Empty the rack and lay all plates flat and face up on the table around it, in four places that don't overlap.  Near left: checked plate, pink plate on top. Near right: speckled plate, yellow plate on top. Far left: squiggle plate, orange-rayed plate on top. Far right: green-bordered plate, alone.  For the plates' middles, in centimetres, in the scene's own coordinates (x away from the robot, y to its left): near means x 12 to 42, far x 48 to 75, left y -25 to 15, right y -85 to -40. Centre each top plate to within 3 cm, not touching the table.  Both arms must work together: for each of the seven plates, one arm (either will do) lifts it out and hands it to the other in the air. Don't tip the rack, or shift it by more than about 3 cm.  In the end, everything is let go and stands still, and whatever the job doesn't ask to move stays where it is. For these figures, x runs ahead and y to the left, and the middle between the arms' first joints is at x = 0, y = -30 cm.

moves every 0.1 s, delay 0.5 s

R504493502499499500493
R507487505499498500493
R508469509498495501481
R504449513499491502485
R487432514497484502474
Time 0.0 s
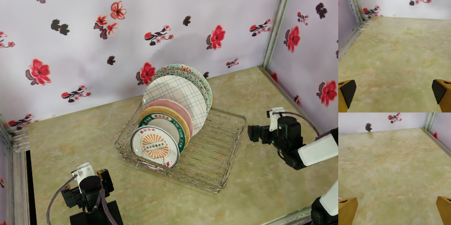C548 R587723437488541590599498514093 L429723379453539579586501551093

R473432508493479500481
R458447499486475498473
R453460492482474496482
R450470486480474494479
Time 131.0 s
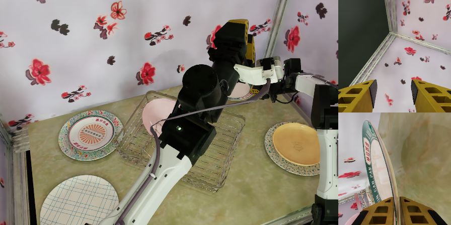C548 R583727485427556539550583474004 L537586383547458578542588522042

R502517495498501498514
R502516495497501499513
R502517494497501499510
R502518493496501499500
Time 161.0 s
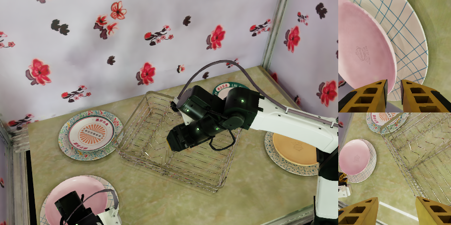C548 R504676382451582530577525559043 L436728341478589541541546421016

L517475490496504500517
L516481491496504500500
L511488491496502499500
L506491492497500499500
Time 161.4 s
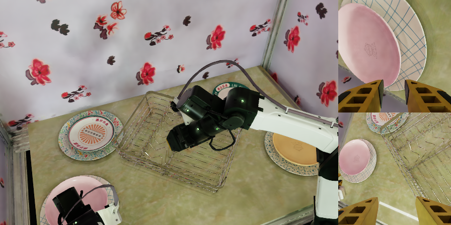C548 R504676382451582530577525559043 L437721340477588541541547422034

L503490494
L502490496
L502489497
L502489497
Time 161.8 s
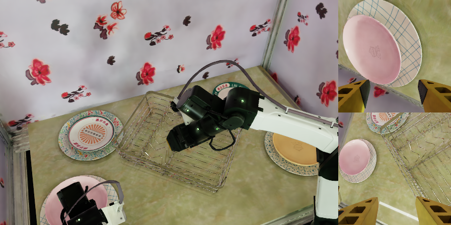C548 R504676382451582530577525559043 L441716339479589540537545419059

L502491498
L502495498
L501499498
hold
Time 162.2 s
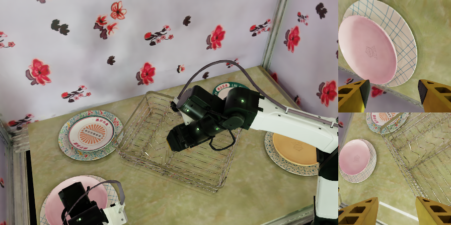C548 R504676382451582530577525559043 L442716338479590538538543418059

hold
hold
hold
hold
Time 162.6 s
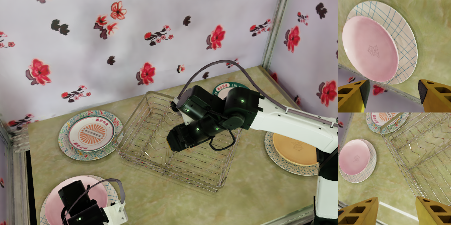C548 R504676382451582530577525559043 L442714338479590538537544418059

hold
hold
hold
hold
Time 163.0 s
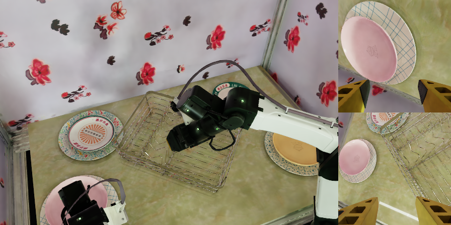C548 R504676382451582530577525559043 L443714337480590538538543418059

hold
hold
hold
hold
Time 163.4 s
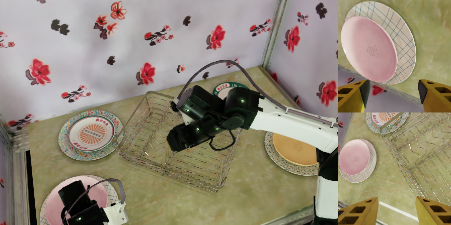C548 R504676382451582530577525559043 L443714337480590538538543418059

hold
hold
hold
hold
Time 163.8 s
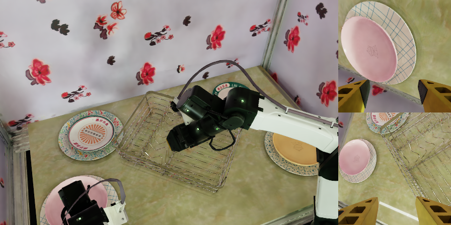C548 R504676382451582530577525559043 L443714337480590538538543418059

done
